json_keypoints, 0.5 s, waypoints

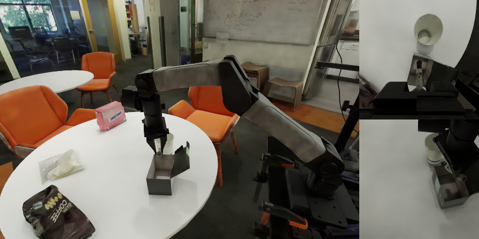R 477 10 164, 2 -12 -99, -87 -50 4, 15. Camera 224 456 573, 31 -82 -49, -94 -35 -3
{"arm": {"points": [474.6, 23.8, 283.5, 492.6, 18.7, 163.6, 462.4, 1.3, 164.9]}}

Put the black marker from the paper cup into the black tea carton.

{"arm": {"points": [453.2, 27.4, 254.0, 462.6, 20.7, 133.7, 441.1, 1.5, 136.5]}}
